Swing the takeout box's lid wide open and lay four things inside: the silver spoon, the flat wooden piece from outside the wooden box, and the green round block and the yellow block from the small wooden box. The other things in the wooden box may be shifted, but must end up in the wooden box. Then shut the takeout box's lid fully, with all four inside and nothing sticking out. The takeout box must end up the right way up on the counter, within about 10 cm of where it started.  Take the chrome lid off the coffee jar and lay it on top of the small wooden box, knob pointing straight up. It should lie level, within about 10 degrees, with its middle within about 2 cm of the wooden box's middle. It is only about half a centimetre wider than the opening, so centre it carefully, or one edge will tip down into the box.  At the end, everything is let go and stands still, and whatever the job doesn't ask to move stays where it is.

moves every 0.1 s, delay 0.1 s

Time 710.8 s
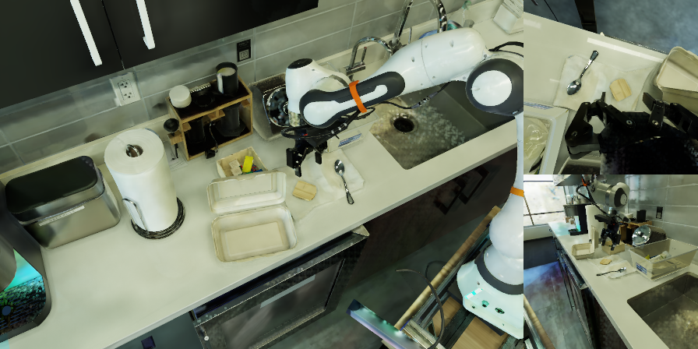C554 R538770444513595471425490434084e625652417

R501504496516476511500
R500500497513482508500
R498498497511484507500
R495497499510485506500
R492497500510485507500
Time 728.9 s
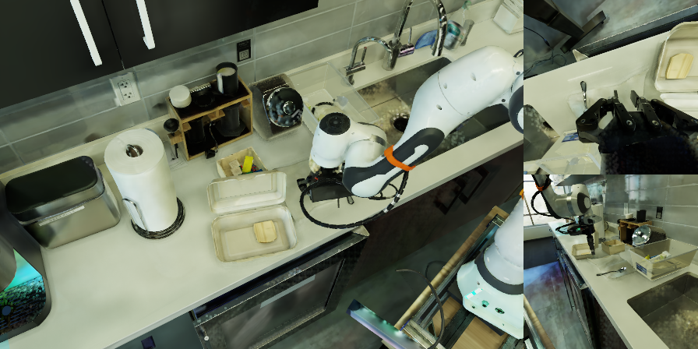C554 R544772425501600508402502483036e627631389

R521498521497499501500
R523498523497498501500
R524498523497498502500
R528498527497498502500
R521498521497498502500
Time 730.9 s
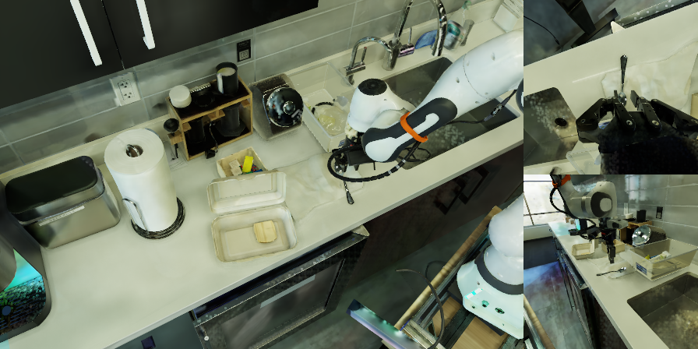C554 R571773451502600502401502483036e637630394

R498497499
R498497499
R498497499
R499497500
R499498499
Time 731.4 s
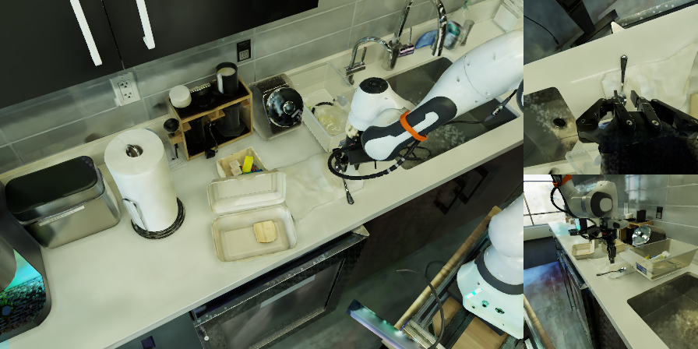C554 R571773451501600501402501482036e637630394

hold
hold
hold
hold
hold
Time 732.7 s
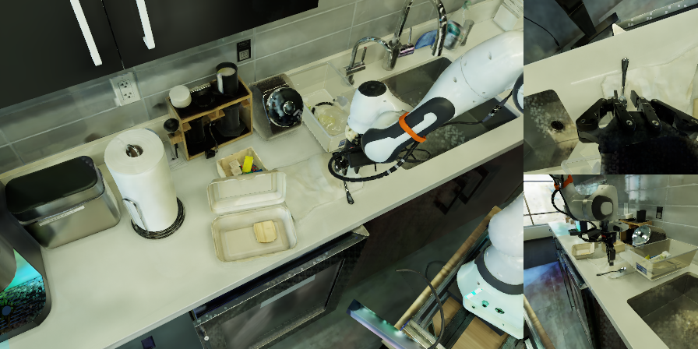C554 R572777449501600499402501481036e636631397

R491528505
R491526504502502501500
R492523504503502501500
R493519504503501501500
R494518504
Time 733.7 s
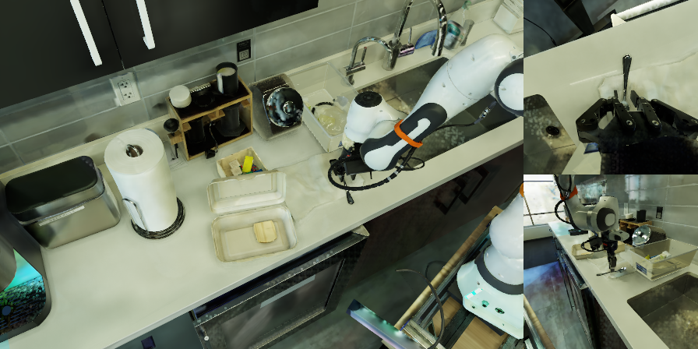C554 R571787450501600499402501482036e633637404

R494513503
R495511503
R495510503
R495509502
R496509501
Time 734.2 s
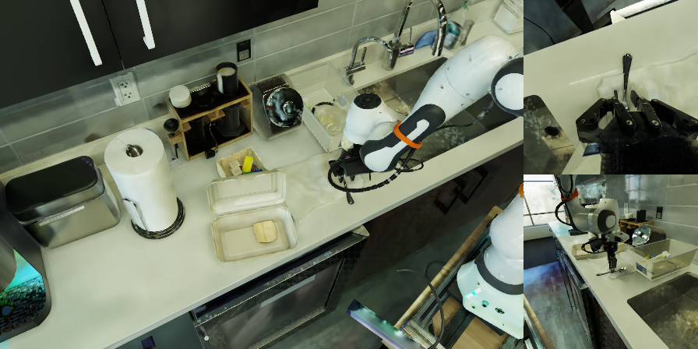C554 R570788450501600500402501482036e633638405

R497506500
R498503501
hold
hold
hold
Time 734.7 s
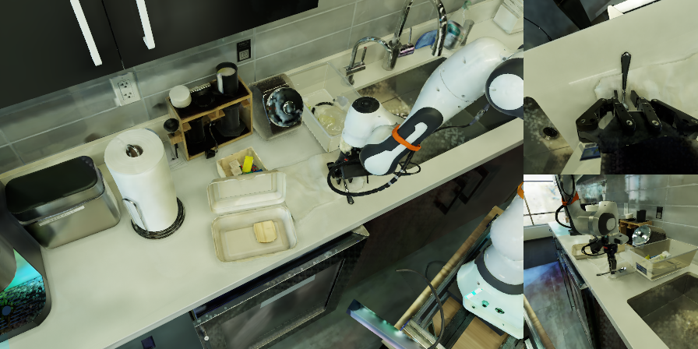C554 R569790451500600501402500483036e631639406

hold
R502499499
R502499499
R502499499
R502499499
R502499499
R502499499
R502499499500500499464
R502499499500500499464
R502499499500500499468
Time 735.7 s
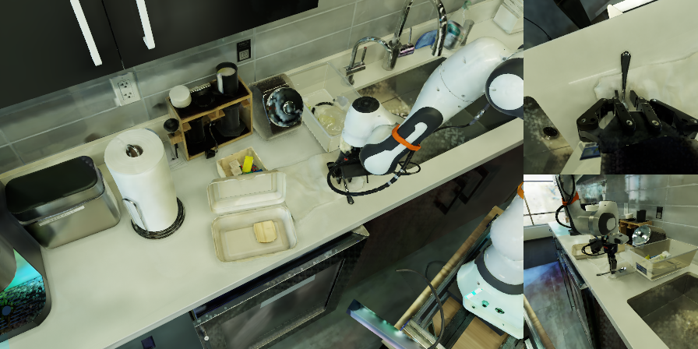C554 R569790451500600501402500483028e631639406

R502499499500500499478
R502499499500500499488
R502499499500500499493
R502499499500500499493
R502499499500500499493
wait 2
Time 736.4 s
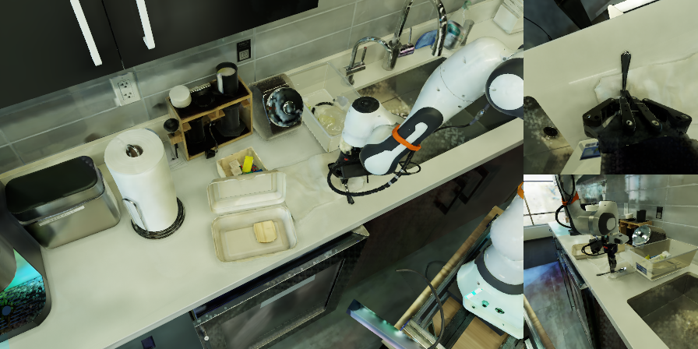C554 R569790451500600501402501482007e631639406

hold
hold
R499486501
R499473501
R499463500
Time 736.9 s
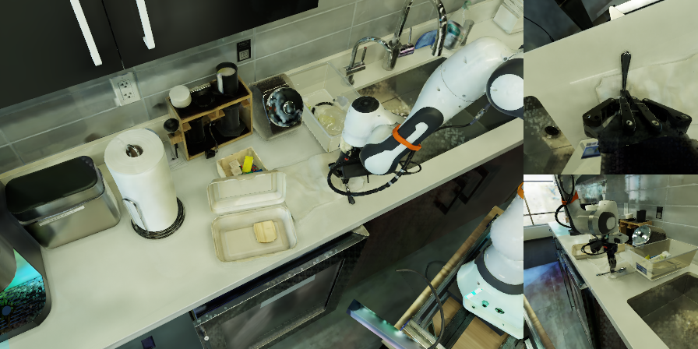C554 R570789451502600501402502483007e632638405

R498457498
R500467497
R501480497498499502493
R502492496497499502493
R500500496497499503493
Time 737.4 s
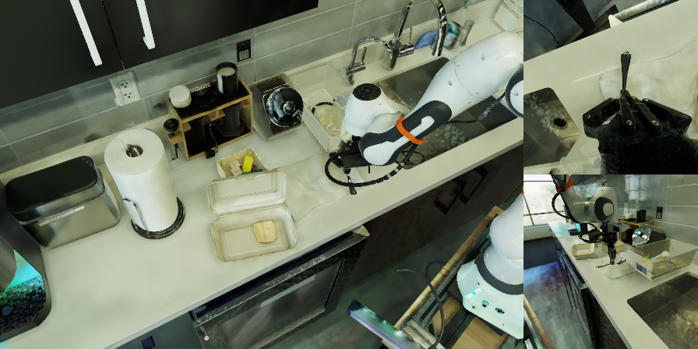C554 R569777451503600504401503484007e634632398

R499502497497499503493
R497501498497498503493
R496500500498498503493
R496501501
R497501501
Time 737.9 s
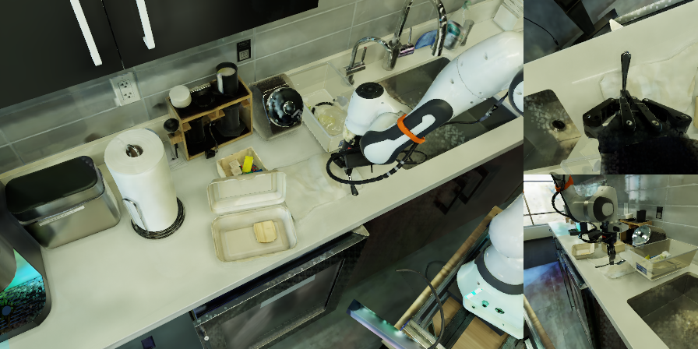C554 R570777451502600501401502483007e635632397

R497502500
R497502500
R497502500
R498502501
R499502501
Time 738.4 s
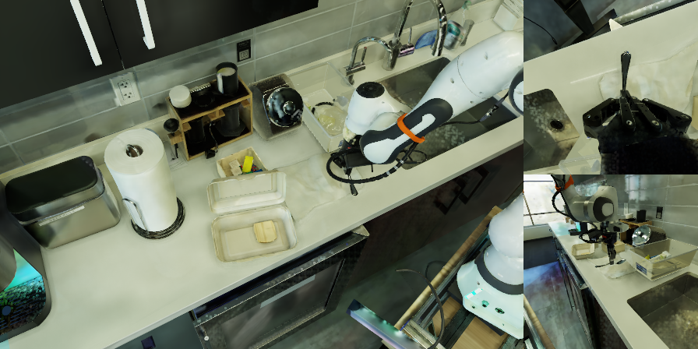C554 R570777451500600501402501483007e636632397

hold
hold
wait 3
R494496492500496499493
R489493483500491499493
R482490471500485499493
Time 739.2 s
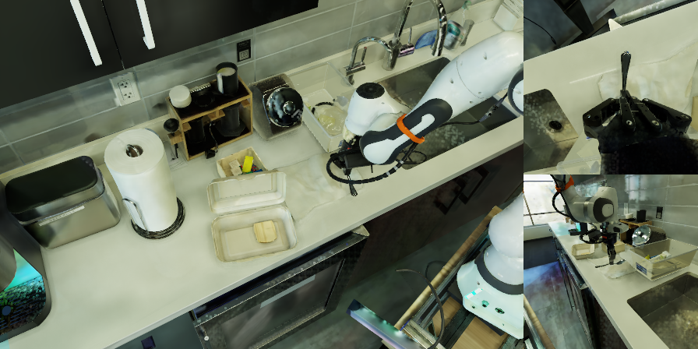C554 R569778450500600501402500481007e635632398

R479487462500481499493
R484487464500483498493
R486486462501482498493
R488486460501481497493
R491487464501483497493
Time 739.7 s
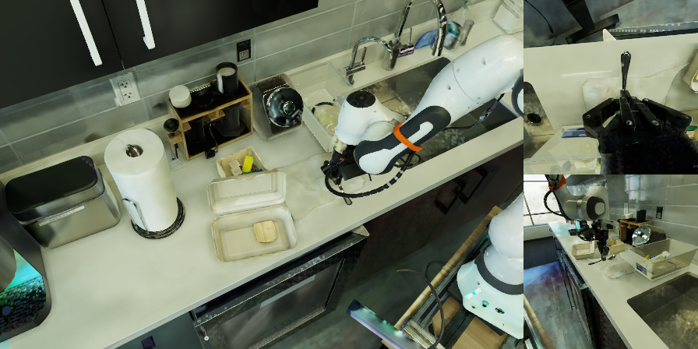C554 R559776439498600500408498460007e634631395

R490486462501482497493
R489486460501481497493
R491487465501483497493
R490487463502482497493
R489487462502481497493
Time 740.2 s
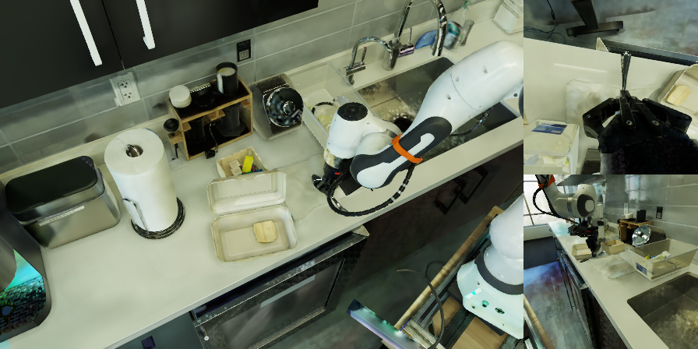C554 R551773425497600499420497440007e632630391

R491488466502483497493
R489487465502482497493
R487487464502481497493
R489488469502483497493
R483488471502482497493
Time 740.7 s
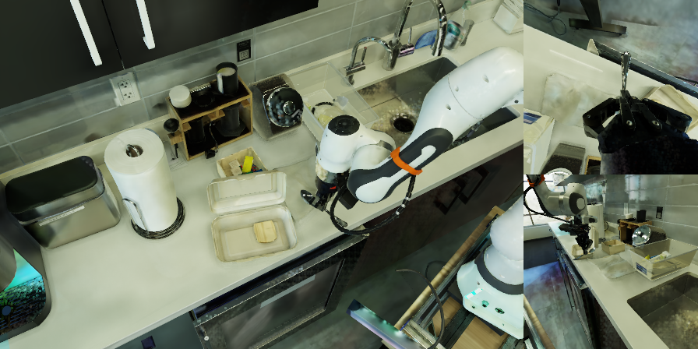C554 R544771411497600499436497423007e630629387

R476489473502480497493
R477490480502483497493
R470493483502482497493e484507503
R464496485502480497493e479512510
R466499489502482497493
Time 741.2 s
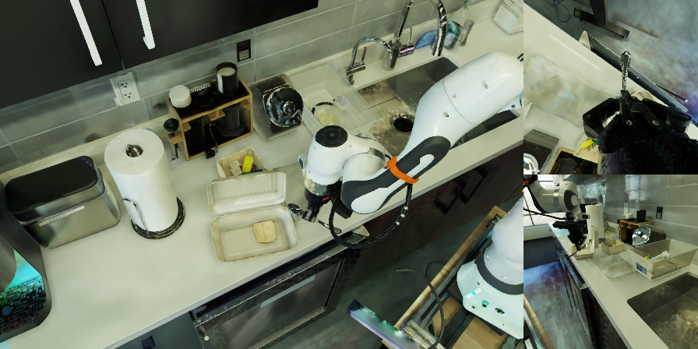C554 R536767401497600499454498411007e627629386

R462500490502482497493
R459502491501480498493
R463502494501482498493
R460503493501482497494
R458503493502481497493
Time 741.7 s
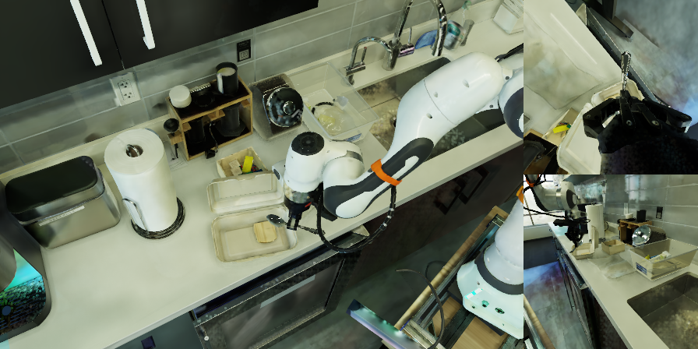C554 R522766396497600499476498403007e620634390

R461503494502482497493
R459503492502482498494
R457504492503480498493
R461504495503483498493
R461512495503483497493
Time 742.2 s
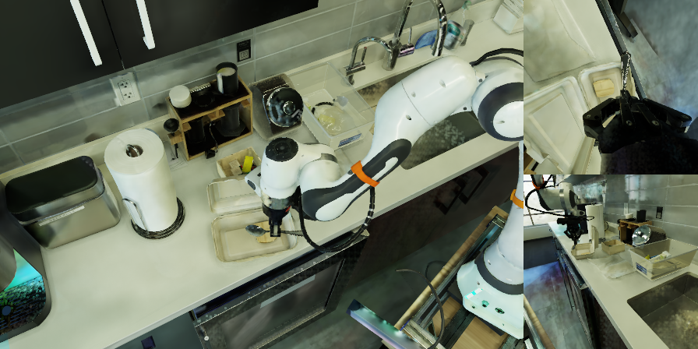C554 R508766390497600498500498400007e612642395

R461519495503483497493
R468520498503486498493
R477530501503490498493
R486535505503494498493
R492536507504497497493e478522498
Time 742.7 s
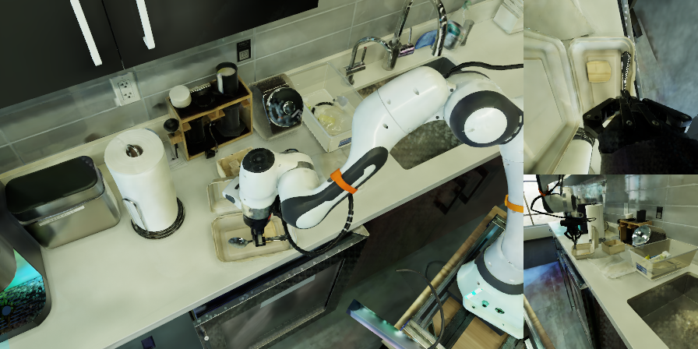C554 R497772386497600497517497402007e603651397

R494526507504498498493e483515496
R493522506504498499493
R493518506504499500493
R494517507504499501493
R495516507504499501493
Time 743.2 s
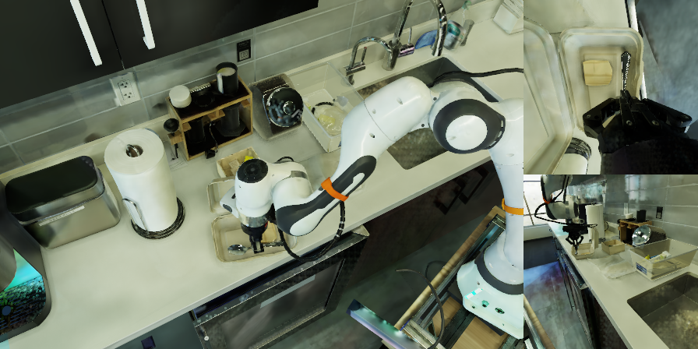C554 R496782387500600496519497402007e598657398

R496515507504499501493
R496514506504500500493
R496513506504500500493
R496513506505500500493
R495512506505500500493
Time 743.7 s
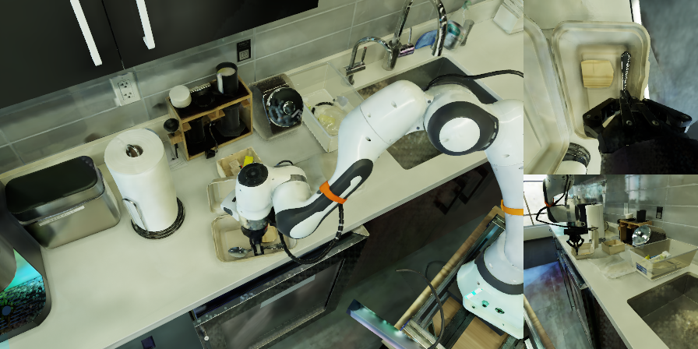C554 R496786387500600496519496402007e597659399

R496509505505500500493
R496506505504500501493
R496504506504501501493
R496503506504501501493
R497503506504501500493
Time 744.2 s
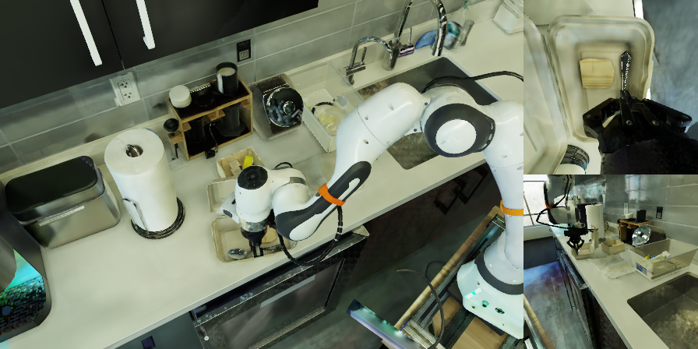C554 R496788387499600496520496402007e596660399

R498503506504501500493
R498503505504501500493
R498502502503501500493
hold
hold
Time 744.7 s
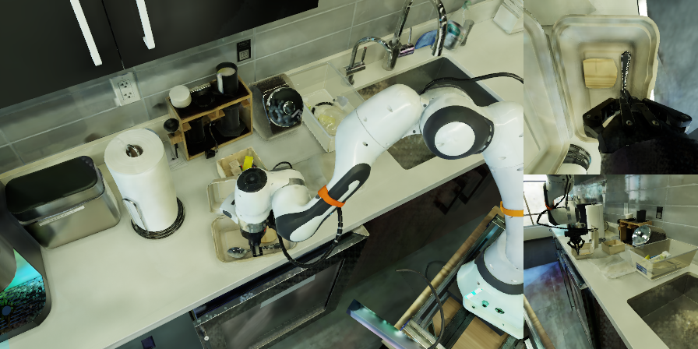C554 R495789388499600500520500402007e595660398

hold
hold
hold
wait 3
R501500500500500500515
R501500500500500500515
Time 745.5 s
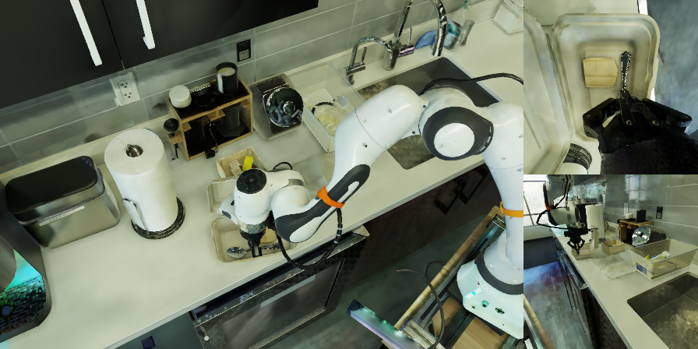C554 R495789388499600500519501402007e595661398

R501500500500500500515
R501500500500500500505
R501488500
R501477500
R501457500
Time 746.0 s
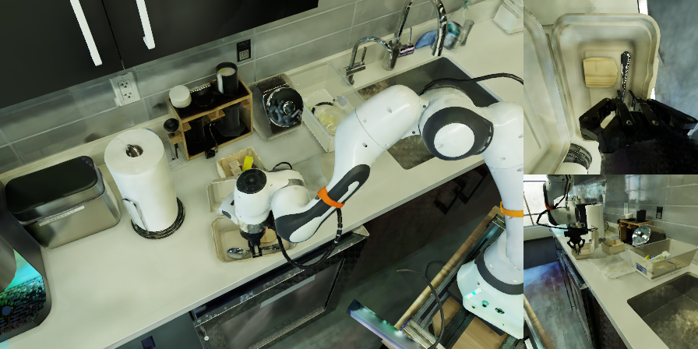C554 R495788388499600501519501402022e595660398

R504440501
R509426510500494497490
R513420519501489495490
R516420529502482493493
R517423535502478492500
